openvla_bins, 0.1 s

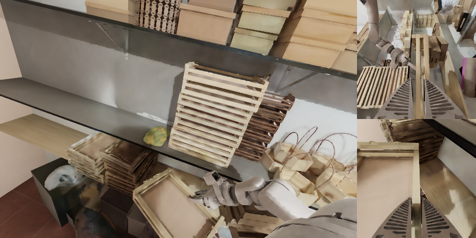R 71 383 709, -58 43 69, 67 -23 70, 23. L -142 433 490, 82 -15 55, -17 86 48, 28. Base. Head -29 31. Camera 925, 20 -86 -46

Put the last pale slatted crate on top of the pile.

127 121 124 129 122 124 0 128 129 129 128 128 128 58 128 128 128 128 128
